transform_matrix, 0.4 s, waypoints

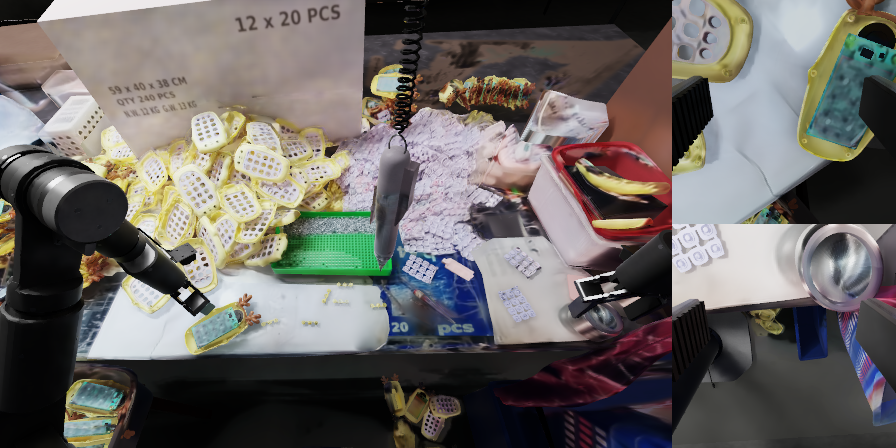R 444 -428 96, -5 -1 -100, -3 -100 1, 75. L 470 251 67, 6 -3 -100, -62 -79 -2, 75. Camera 262 -34 597, 57 5 -82, 4 -100 -4
right matrix: 0.998 -0.030 -0.049 0.444 -0.030 -0.999 -0.013 -0.428 -0.048 0.014 -0.999 0.096; gripper: 0.075
left matrix: 0.783 -0.619 0.063 0.470 -0.619 -0.785 -0.027 0.251 0.066 -0.017 -0.998 0.067; gripper: 0.075

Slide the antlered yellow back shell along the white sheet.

right matrix: 0.998 -0.030 -0.050 0.444 -0.031 -0.999 -0.012 -0.428 -0.050 0.014 -0.999 0.096
left matrix: 0.544 -0.837 0.064 0.452 -0.831 -0.547 -0.096 0.187 0.116 -0.001 -0.993 0.051
